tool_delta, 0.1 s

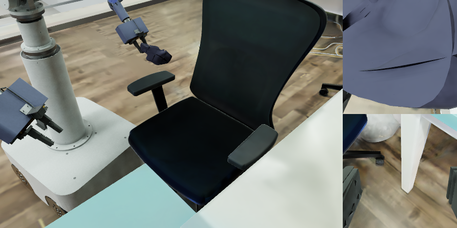R -299 479 488, 70 70 -11, -15 -1 -99, 41. L -136 615 1252, 53 71 -46, -66 1 -75, 42. Camera 1353, 0 64 77, 100 0 0

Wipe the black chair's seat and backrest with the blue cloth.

R500500500500500500501 L503513505500500500488
